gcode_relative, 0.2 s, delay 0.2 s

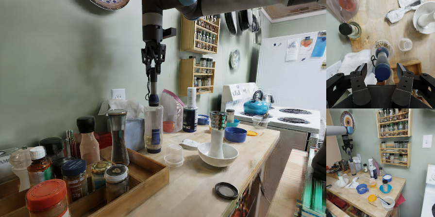R 570 290 333, 0 -1 -100, -98 18 0, 54. Camera 95 736 311, 67 -72 -19, -73 -69 1

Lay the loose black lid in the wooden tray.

G91 G1 X-2.1 Y-0.1 Z25.7 A0.0 B0.0 C0.0 S55.3
